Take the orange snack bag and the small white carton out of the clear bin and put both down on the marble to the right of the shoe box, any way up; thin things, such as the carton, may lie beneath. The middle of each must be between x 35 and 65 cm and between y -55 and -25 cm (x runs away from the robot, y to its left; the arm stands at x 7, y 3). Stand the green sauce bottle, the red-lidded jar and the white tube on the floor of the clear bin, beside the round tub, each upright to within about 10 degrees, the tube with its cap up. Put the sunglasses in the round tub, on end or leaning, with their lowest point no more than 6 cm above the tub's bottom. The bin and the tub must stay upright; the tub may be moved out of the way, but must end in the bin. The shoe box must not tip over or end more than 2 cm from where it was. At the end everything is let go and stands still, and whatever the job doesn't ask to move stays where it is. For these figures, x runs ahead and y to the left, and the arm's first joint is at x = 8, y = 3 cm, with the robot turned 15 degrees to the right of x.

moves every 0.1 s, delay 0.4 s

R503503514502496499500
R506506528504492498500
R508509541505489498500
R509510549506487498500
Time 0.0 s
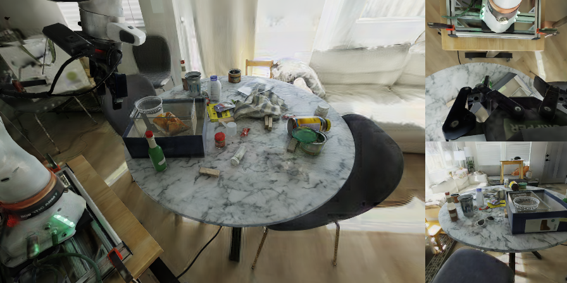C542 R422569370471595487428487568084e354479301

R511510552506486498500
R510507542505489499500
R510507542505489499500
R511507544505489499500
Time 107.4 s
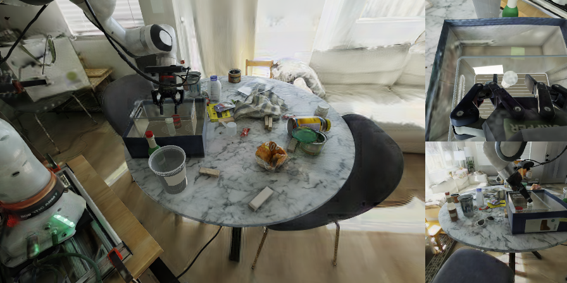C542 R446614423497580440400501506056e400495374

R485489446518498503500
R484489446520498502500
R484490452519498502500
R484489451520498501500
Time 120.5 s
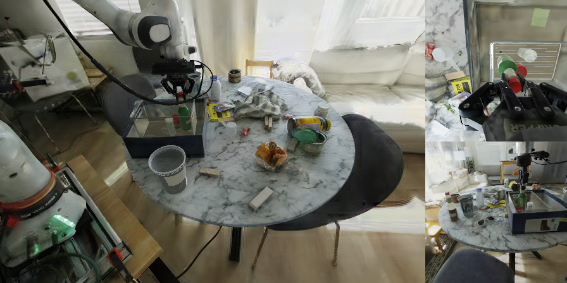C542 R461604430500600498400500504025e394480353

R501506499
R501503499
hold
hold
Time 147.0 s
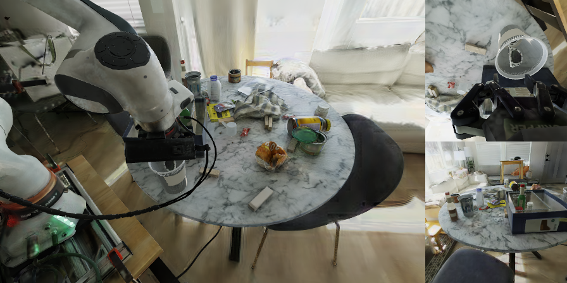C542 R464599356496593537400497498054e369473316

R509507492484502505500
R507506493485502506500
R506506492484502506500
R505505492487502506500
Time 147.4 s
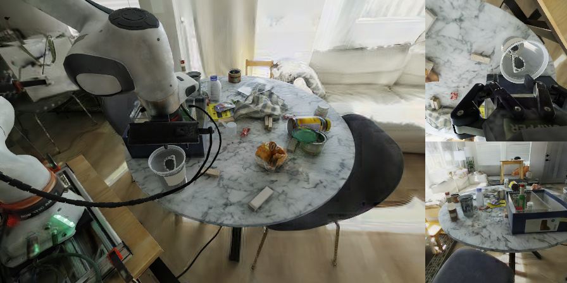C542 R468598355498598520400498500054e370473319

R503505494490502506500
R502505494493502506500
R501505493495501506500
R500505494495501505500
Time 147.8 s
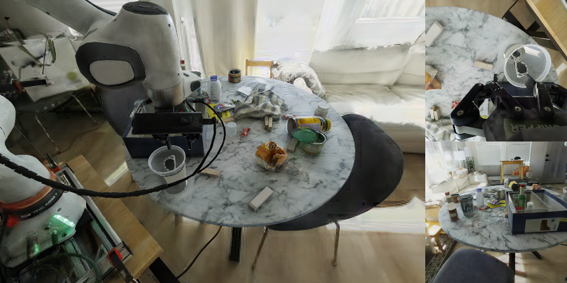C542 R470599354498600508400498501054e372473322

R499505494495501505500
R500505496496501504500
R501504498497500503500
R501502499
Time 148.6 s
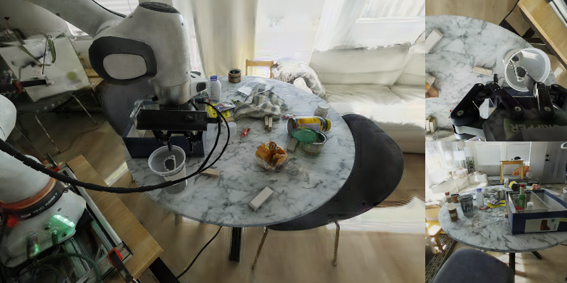C542 R471600353493600501400493503054e376473325

R498499500
R498499500
R498499500
R498499500
R498499500
R498511500501500500486
R498521501501500500486
R498528501501500500488
R501528502
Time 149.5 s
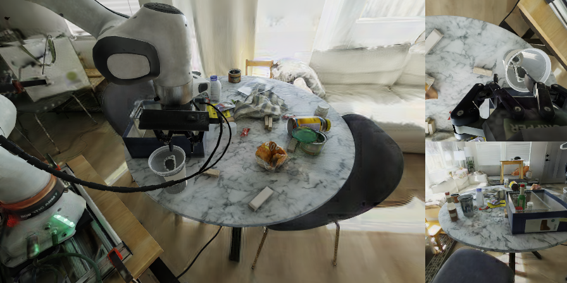C542 R471600353493600500400493503054e378473325

R503527503
R504524503
R504522504
R504520504
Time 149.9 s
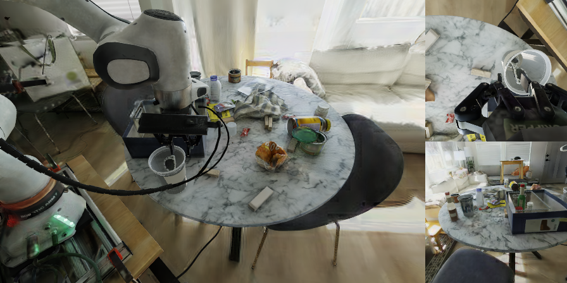C542 R470603352492600500400492503040e379473326

R504518504
R504517505
R503517505
R503517505
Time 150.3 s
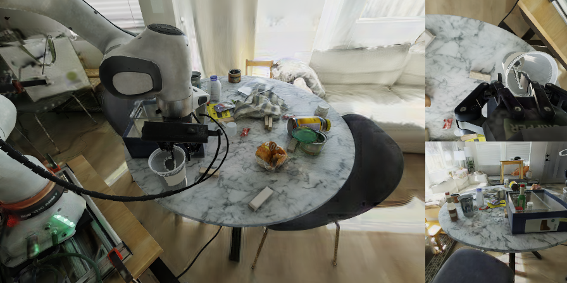C542 R469609352491600499400491503040e382473327

R503514505
R503511505
R503509506503500498500
R503507506503500498500
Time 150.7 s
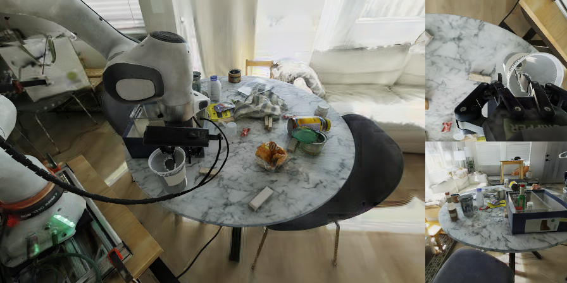C542 R470612351492600498400492503040e385474328

R501506504
R501504502
R501502500
hold
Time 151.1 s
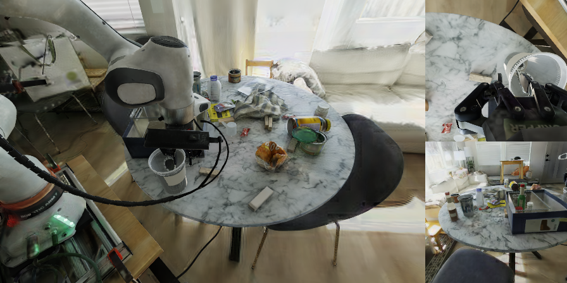C542 R470614352492600499400492504040e386474329

hold
hold
hold
hold
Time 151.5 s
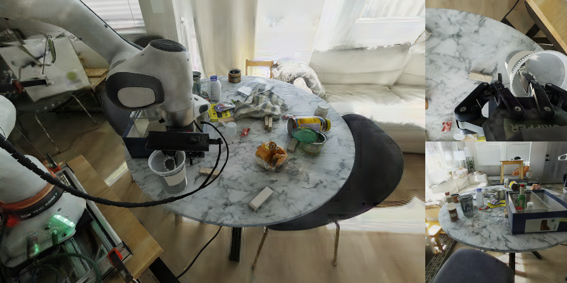C542 R470615353493600501400493503040e387474329

R500499500500500500460
R500499500500500500460
R500499500500500500463
R500499500500500500471
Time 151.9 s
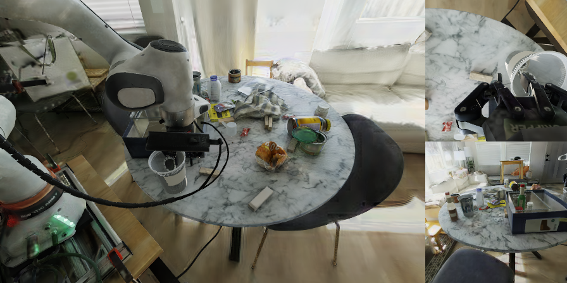C542 R470615353493600501400493503040e387474329

R500499500500500500480
R500499500500500500488
hold
hold
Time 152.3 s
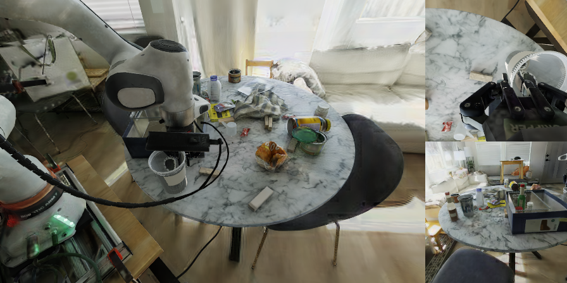C542 R470615353493600501400493503016e387474329

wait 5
R499486501
R498471502
R494451511
R490435520
R485427531
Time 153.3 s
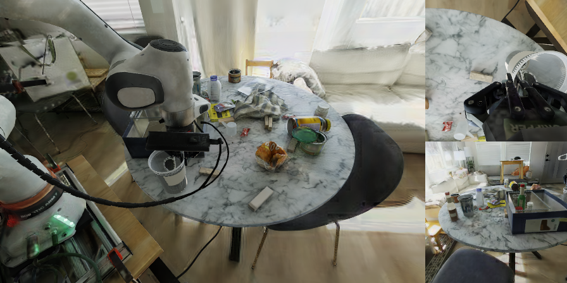C542 R471615353493600501400493503004e386474328

R481426538
R477433545497501500496
R475441548497502500496
R476459548497502501496
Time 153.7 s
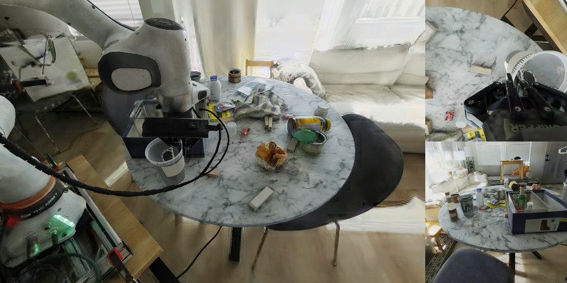C542 R470603357493600503400493502004e379473326

R478474546498503501496
R480486544498503502496
R485493531498503502496
R486495532498503502496
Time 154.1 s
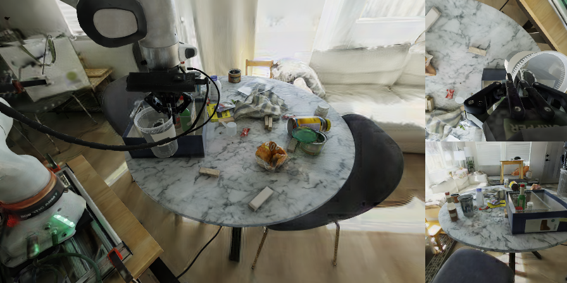C542 R464584371494600502400494500004e368473322

R486495535498503502496
R484495541498503502496
R487496535497503502496
R487497537497503502496
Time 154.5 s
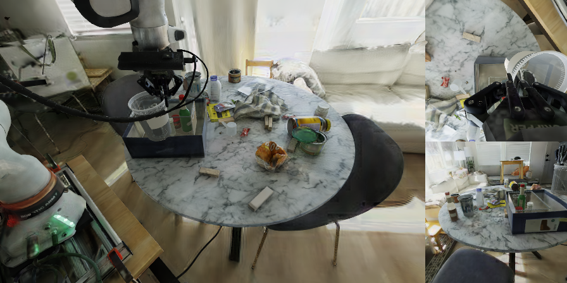C542 R458579384495600503400495500004e365473322

R487498539497503502496
R485498543498503502496
R488499536498503502496
R488500537498503502496
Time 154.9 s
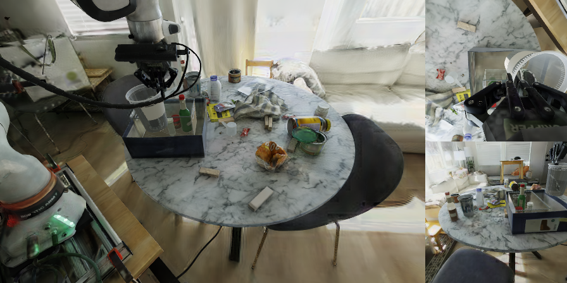C542 R453578394495600503400495500004e366473323

R487500539498503502496
R485500545498503502496
R488501538498503502496
R488503540498503502496
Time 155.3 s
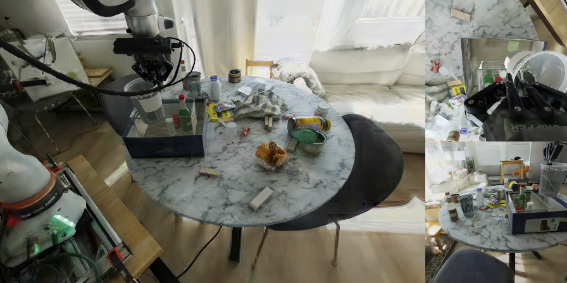C542 R448577405495600503400495500004e368473326

R488504542498503502496
R486504546498503502496
R487515543498502502496
R490525538498502501496
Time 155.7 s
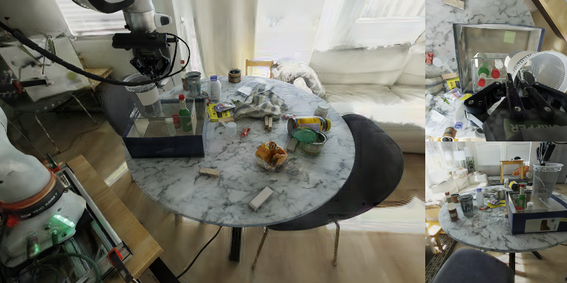C542 R443576415495600503400495501004e371473329

R496537527498503501496
R501544518499503500496
R505544510499503500496
R505543505
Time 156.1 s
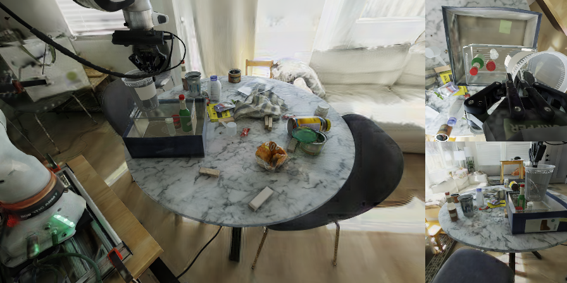C542 R438578426494600502400494501004e375473333

R503540502498502499496
R503538501498502498496
R502536501498502498496
R501535502498501498496
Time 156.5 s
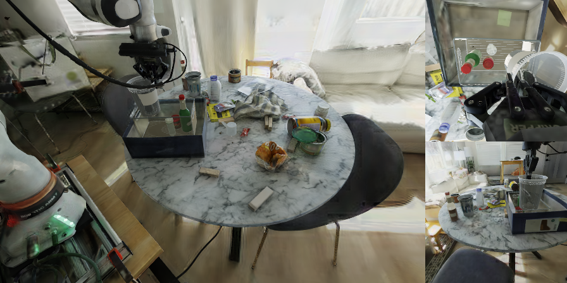C542 R437589431492600503400492501004e380474339

R501526502
R501524502
R501522502
R501521501
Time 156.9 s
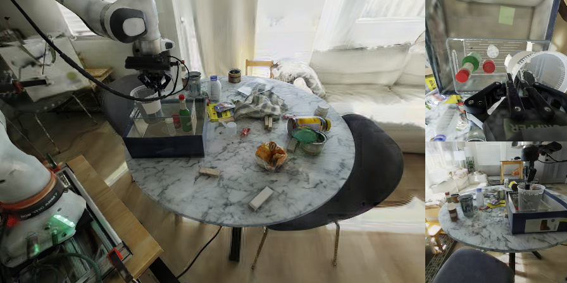C542 R437599431491600502400491502004e385476343

R500518501
R500516501
R500515501
R500515501
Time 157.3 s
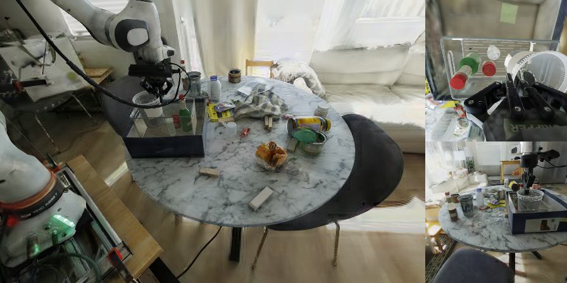C542 R438605432491600502400491501004e388477346

R500515501
R500516501
R501514501
R501511501
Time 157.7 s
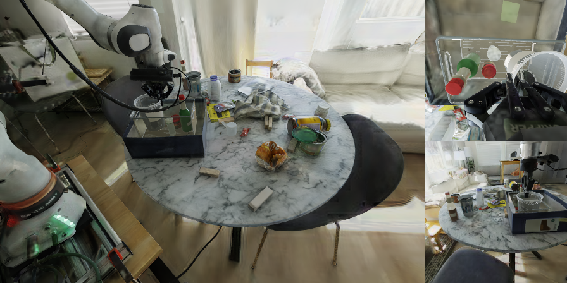C542 R438608432491600502400491501004e389477347

R501508501
R501506500
R501505500
R500505501
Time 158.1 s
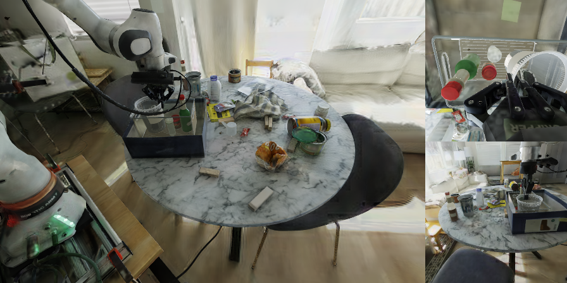C542 R437611432491600502400491501004e391478348

R499504501
R499502501
hold
hold
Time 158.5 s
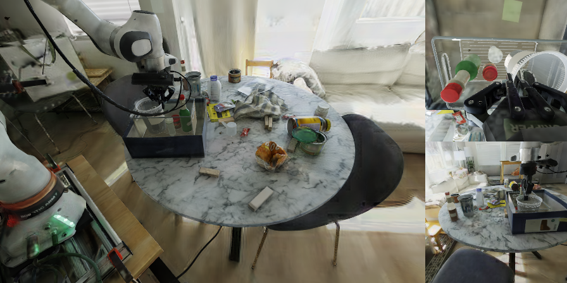C542 R438612432493600501400493502004e391478349

hold
R500500500500500500526
R500500500500500500526
R500500500500500500525
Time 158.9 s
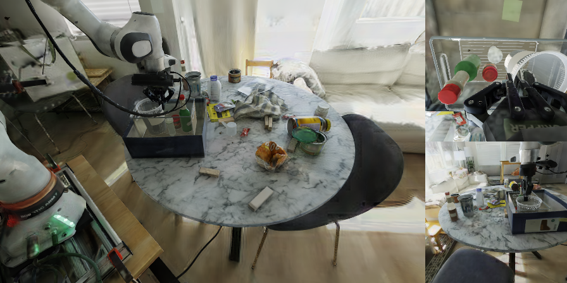C542 R438613432493600501400493503004e392479349

R500500499500500500516
R501500499500500500508
hold
hold
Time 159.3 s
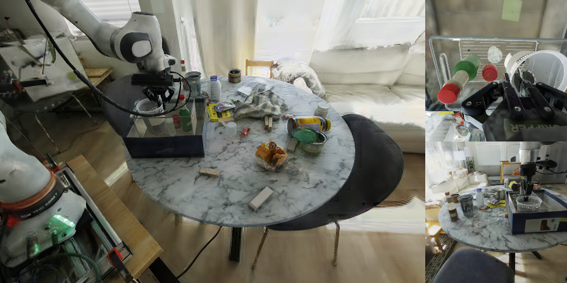C542 R438613432493600501400493503018e392479349

hold
hold
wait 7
R499488500
R499477500
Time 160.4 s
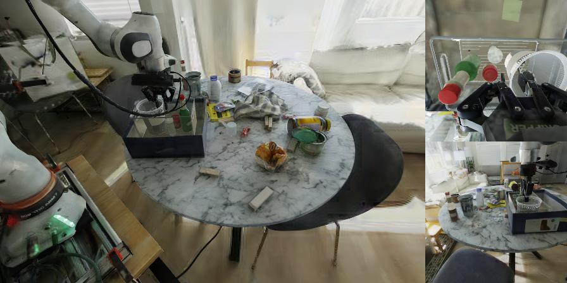C542 R438613432493600501400493503030e391478349

R499457500
R498440499
R497429498
R495425498
R494435498
R493447498500500503500
R493467498500500504500
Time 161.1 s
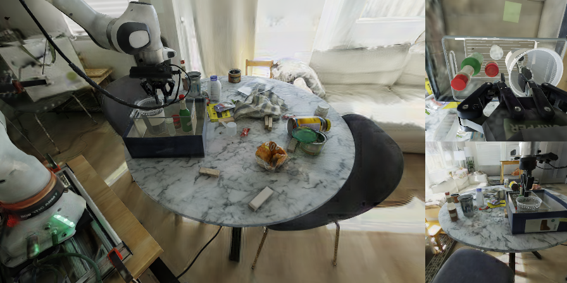C542 R439604432495600501400495503030e388477346

R494482499500500504500
R494492499500499504500
R495495500500499504500
R494495500500499504500
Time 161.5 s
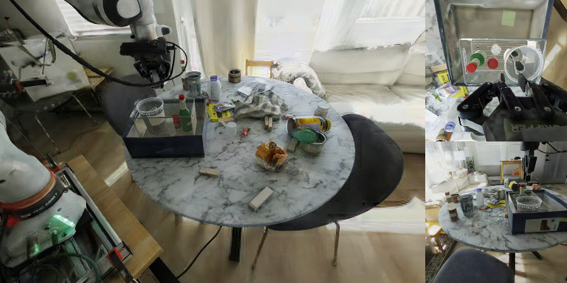C542 R439586432497600501400497503030e381474340

R494495500500499504500
R496495500500499504500
R498495501
R499497501
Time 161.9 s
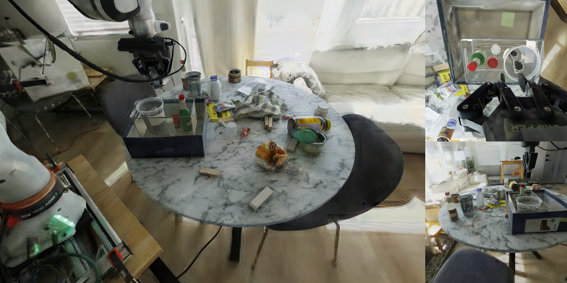C542 R439584432497600501400497504030e379474338

hold
hold
hold
hold
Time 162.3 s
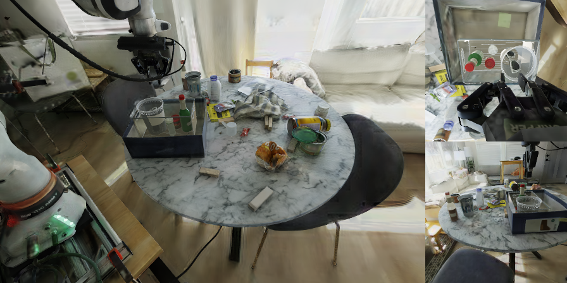C542 R438583432493600501400493503030e379474338

hold
hold
hold
hold
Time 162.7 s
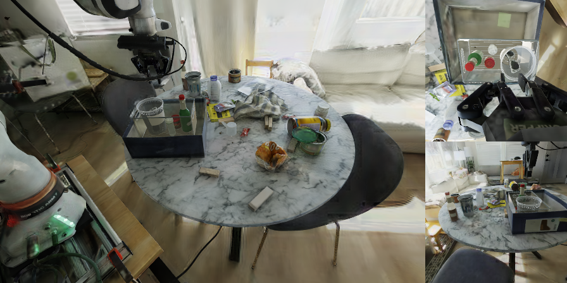C542 R438583432493600501400493503030e379474338

hold
hold
hold
hold
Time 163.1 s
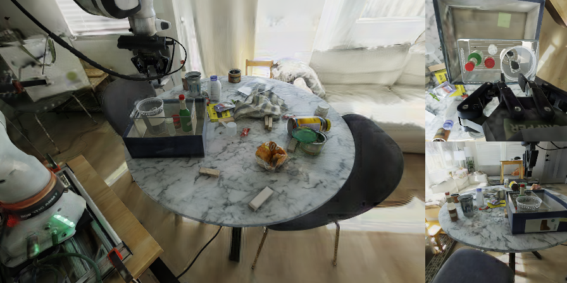C542 R438583432493600501400493503030e379474338

hold
hold
hold
hold
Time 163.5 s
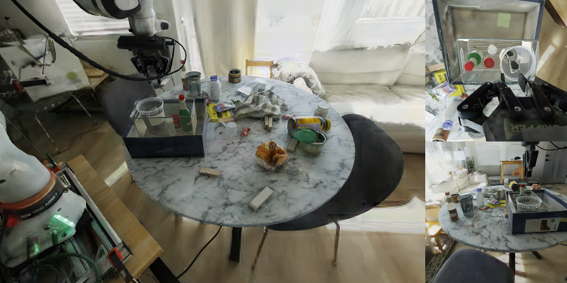C542 R437583432493600500400493503030e380474338

done
